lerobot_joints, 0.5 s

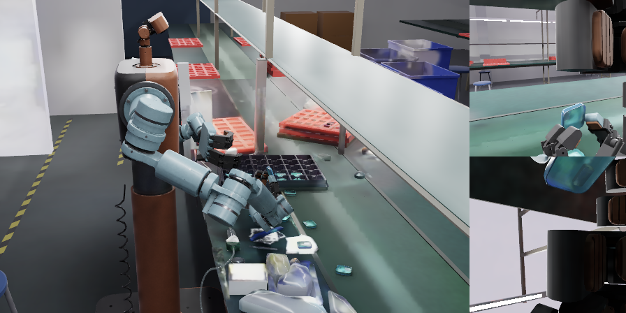R joints 157 -65 -31 64 -152 -51 -129, 392 -96 164, 39 21 90, 37 -93 6, 33, tips -67 -73 106, -79 -122 115, -52 -124 110, -14 -82 62, 5 -92 54. L joints -76 -105 -62 116 -54 -68 -32, 286 -46 212, 96 9 -26, 16 -95 26, 58, tips -73 73 109, -83 141 115, -59 151 113, -12 83 61, 8 92 54. Camera 40 -1768 853, 13 93 -34, 99 -14 0
{"right_j1.pos": 156.9, "right_j2.pos": -65.0, "right_j3.pos": -30.8, "right_j4.pos": 64.2, "right_j5.pos": -151.7, "right_j6.pos": -50.7, "right_j7.pos": -129.0, "right_grip.pos": 23, "right_thumb_x.pos": -66.9, "right_thumb_y.pos": -73.2, "right_thumb_z.pos": 106.2, "right_index_x.pos": -79.2, "right_index_y.pos": -122.4, "right_index_z.pos": 115.4, "right_middle_x.pos": -52.3, "right_middle_y.pos": -124.0, "right_middle_z.pos": 109.9, "right_ring_x.pos": -14.1, "right_ring_y.pos": -81.6, "right_ring_z.pos": 62.0, "right_little_x.pos": 5.5, "right_little_y.pos": -92.5, "right_little_z.pos": 54.3, "left_j1.pos": -76.4, "left_j2.pos": -105.1, "left_j3.pos": -61.8, "left_j4.pos": 116.3, "left_j5.pos": -53.6, "left_j6.pos": -67.8, "left_j7.pos": -32.4, "left_grip.pos": 39, "left_thumb_x.pos": -73.0, "left_thumb_y.pos": 72.8, "left_thumb_z.pos": 108.5, "left_index_x.pos": -82.8, "left_index_y.pos": 140.7, "left_index_z.pos": 115.2, "left_middle_x.pos": -59.2, "left_middle_y.pos": 151.4, "left_middle_z.pos": 113.4, "left_ring_x.pos": -12.2, "left_ring_y.pos": 82.7, "left_ring_z.pos": 61.2, "left_little_x.pos": 8.3, "left_little_y.pos": 91.9, "left_little_z.pos": 53.7}

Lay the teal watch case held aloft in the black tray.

{"right_j1.pos": 156.7, "right_j2.pos": -73.1, "right_j3.pos": -32.7, "right_j4.pos": 58.1, "right_j5.pos": -150.9, "right_j6.pos": -53.4, "right_j7.pos": -144.4, "right_grip.pos": 21, "right_thumb_x.pos": -67.4, "right_thumb_y.pos": -72.8, "right_thumb_z.pos": 106.7, "right_index_x.pos": -79.1, "right_index_y.pos": -122.2, "right_index_z.pos": 115.4, "right_middle_x.pos": -52.2, "right_middle_y.pos": -123.9, "right_middle_z.pos": 109.9, "right_ring_x.pos": -14.1, "right_ring_y.pos": -81.5, "right_ring_z.pos": 61.7, "right_little_x.pos": 5.5, "right_little_y.pos": -92.5, "right_little_z.pos": 54.3, "left_j1.pos": -76.4, "left_j2.pos": -105.1, "left_j3.pos": -61.8, "left_j4.pos": 116.3, "left_j5.pos": -53.6, "left_j6.pos": -67.8, "left_j7.pos": -32.4, "left_grip.pos": 41, "left_thumb_x.pos": -72.5, "left_thumb_y.pos": 73.5, "left_thumb_z.pos": 107.9, "left_index_x.pos": -82.5, "left_index_y.pos": 139.8, "left_index_z.pos": 115.2, "left_middle_x.pos": -59.1, "left_middle_y.pos": 151.3, "left_middle_z.pos": 113.4, "left_ring_x.pos": -12.2, "left_ring_y.pos": 82.6, "left_ring_z.pos": 61.0, "left_little_x.pos": 8.3, "left_little_y.pos": 91.6, "left_little_z.pos": 52.9}
